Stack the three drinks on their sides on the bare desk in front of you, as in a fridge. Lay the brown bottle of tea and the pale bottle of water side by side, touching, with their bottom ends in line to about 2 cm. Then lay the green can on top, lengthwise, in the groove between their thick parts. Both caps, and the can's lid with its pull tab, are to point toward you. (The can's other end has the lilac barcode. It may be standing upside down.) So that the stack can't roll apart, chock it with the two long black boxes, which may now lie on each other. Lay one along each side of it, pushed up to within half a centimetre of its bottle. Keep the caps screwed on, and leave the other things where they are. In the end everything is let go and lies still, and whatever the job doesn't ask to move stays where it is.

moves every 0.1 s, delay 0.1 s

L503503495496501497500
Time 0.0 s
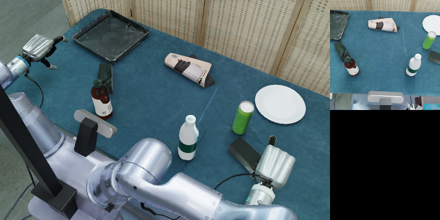C553 R576710364470565570549447569098e549646288 L402720484563573527540440569099e350654418

L506507491492502494500
L511513483485503489500
L516517477479505485500
L518520473477506483500
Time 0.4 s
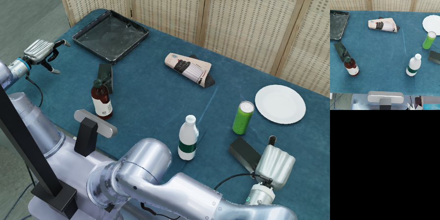C553 R576710364470565570549447569098e549646288 L405723479574566513534447578099e350654418

L518521473476506483500
L520523472476506483500
L520522472476506483500
L520522470476506482500
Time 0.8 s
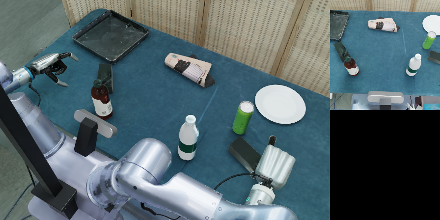C553 R576710364470565570549447569098e549646288 L413731467590542486528469591099e352658419

L520522471476506482500
L518520475480506485500
L516517479484505488500
L512512484489504491500
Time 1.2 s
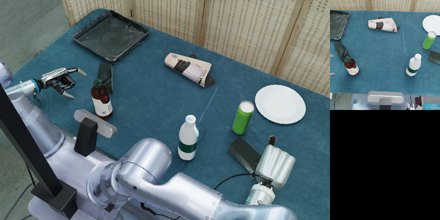C553 R576710364470565570549447569098e549646288 L420739457595511471530493595099e357667419

L509509487492503494500
L505504493496502497500
L502502497
hold
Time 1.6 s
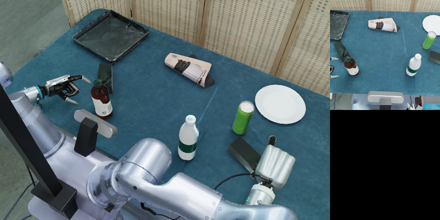C553 R576710364470565570549447569098e549646288 L423742453594500467533500594099e359673418

hold
hold
hold
L511502496
L520504493
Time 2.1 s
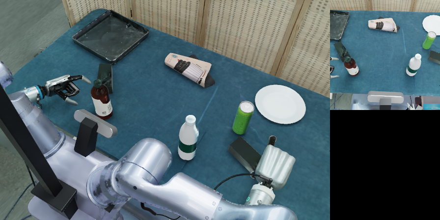C553 R576710364470565570549447569098e549646288 L424742452594501466534500594099e360673418

L532506490
L538507489
L532505490
L521504494
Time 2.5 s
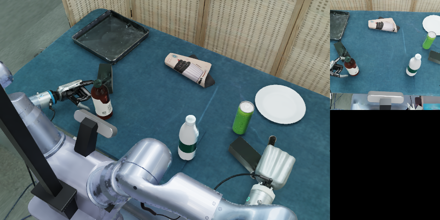C553 R576710364470565570549447569098e549646288 L437745448594501466534499594099e363675419

L510502499499499500460
L504500500499499500460
L500500501500499500468
L500500501500500500482
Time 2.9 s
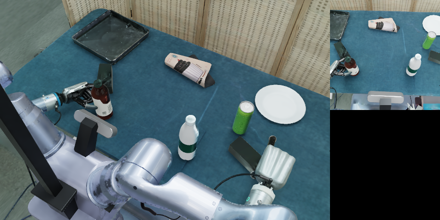C553 R576710364470565570549447569098e549646288 L441746447594500467533500594063e364677419

L500500501500500500482
L500500501500500500482
L500495501
L500490501
L500482501
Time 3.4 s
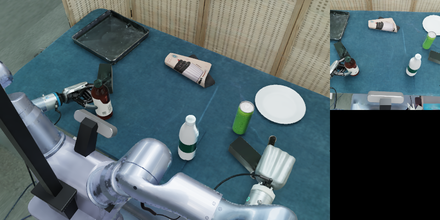C553 R576710364470565570549447569098e549646288 L440745446594501466534501594063e363675420

L500477502
L500480503
L501485503
L501491502
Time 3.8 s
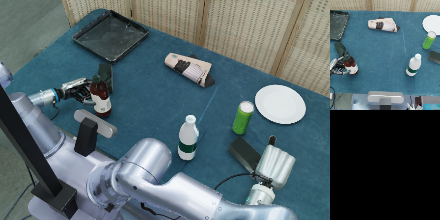C553 R576710364470565570549447569098e549646288 L440739446594501466534501594063e361670421

L501494501
L501496501
L501496501
L501496501
L501496501
L501496501
L501497501
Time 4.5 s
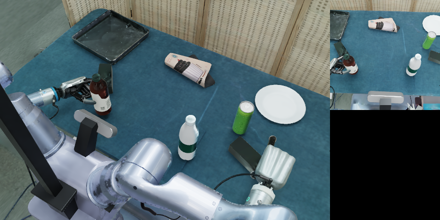C553 R576710364470565570549447569098e549646288 L440738447594500467533501594063e360669422

hold
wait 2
L505499499504503501490
L509500499508506503490
L513500499512509504490
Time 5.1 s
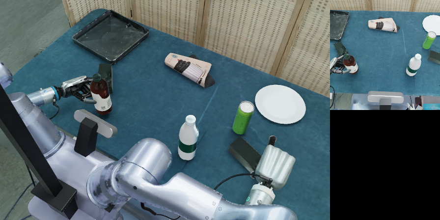C553 R576710364470565570549447569098e549646288 L441737447593503464536498593063e361669423

L516500498513511504490
L520499497516514505490
L523499496519516507490
L524498496519516507490
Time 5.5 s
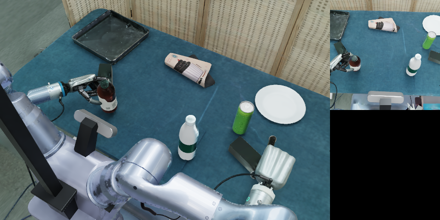C553 R576710364470565570549447569098e549646288 L448737446585520450553481583063e366668427

L524500497519516507490
L523501498520517508490
L524500498520517508490
L524500498520516508490
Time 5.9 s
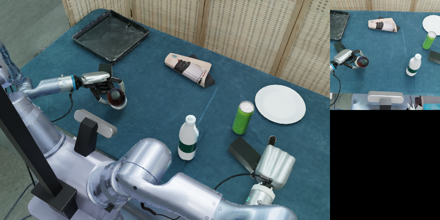C553 R576710364470565570549447569098e549646288 L458737444568544441573467559063e373664433

L524500497520516508490
L524499497520517507490
L524499498520517507490
L524500498520516508490
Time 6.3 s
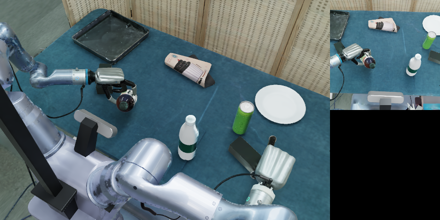C553 R576710364470565570549447569098e549646288 L468737443547568444588462528063e382658439

L523500498520516508490
R492505503501501505500 L524500498520517508490
R485510507503502510500 L524500499520517508490
R472520513505503519500 L524499498521516508490
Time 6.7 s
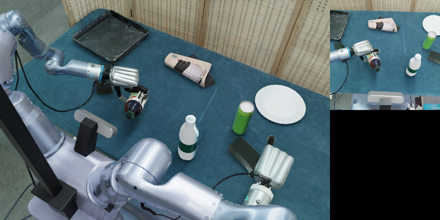C553 R574711365468562571552448568098e549648288 L478737441526587458595469495063e393650443

R463527516507504525500 L524500498521516508490
R455532519508504529500 L523501498520516508490
R453534519508504531500 L523503500520515508490
R452534519508504531500 L519513500517513507490
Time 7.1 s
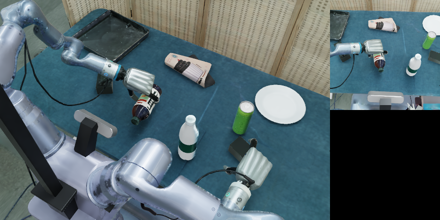C553 R558722372453539579571464560098e547658289 L488737440509598482593486465063e405643444

R453533519508505530500 L516522500515512506490
R459529517507504526500 L508530500510507504490
R466525514505503522500 L504532501505503502490
R477518510503503515500 L500527502
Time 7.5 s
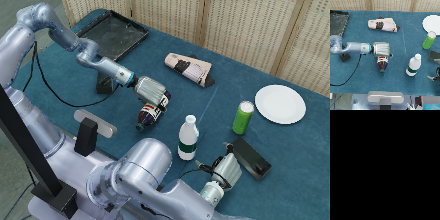C553 R540734380448509585584490553098e542673291 L494745439502600499587498451063e415645442

R483513507502502511500 L498520502
R492507503502501506500 L499514502
R498503500 L498513503
L498508503501499501523
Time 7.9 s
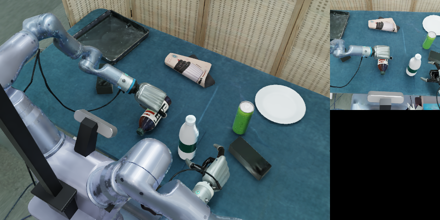C553 R534739383449499586586500551098e539678293 L494752439501600500587499450063e416651441

L498504503501499501523
L499502503500499501511
L497503504
L497504504
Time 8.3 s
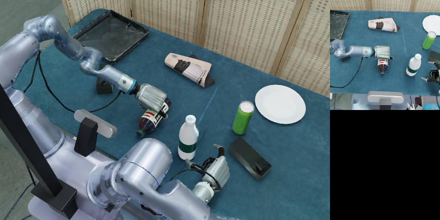C553 R534739382449499586586500551098e539678293 L495753439501600499587498451072e417653441

L496505504
L497503503
L498502501
L499501501
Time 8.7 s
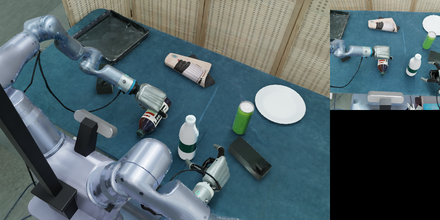C553 R534739382449499586586500551098e539678293 L494753440500600500587499451072e417653440

hold
hold
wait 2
R494502509 L500489500
R489504518 L500478500
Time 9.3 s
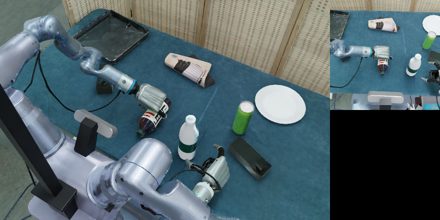C553 R534739383449500586586500551098e538679294 L494753439500600500587500451072e416651441

R483506530 L494468509501498499500
R480508536 L486464516501495499500
R483505530 L470476531500490500505
R489503521 L459490541500486500505
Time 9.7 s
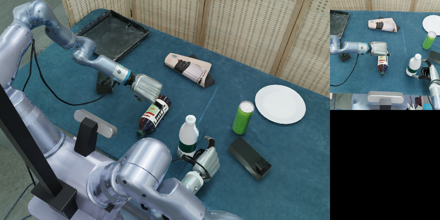C553 R527742394449500586586500551098e535686300 L489742443500600500589500455073e410641443

R496502510500500500460 L451499546501484500510
R498500504500500500460 L450501545500484500510
R500500502499500500469 L449501546500484500512
R500500502500500500482 L449500546500484500510
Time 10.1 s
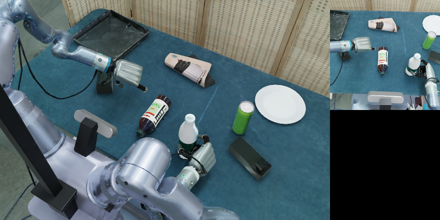C553 R525742397449499586586500551064e533689302 L473741459500600500596500473080e398639444

R500500501500500500483 L450500546500484500508
R500500501500499500483 L451500546500485499506
L457500539500487499500
L462501533501489500500
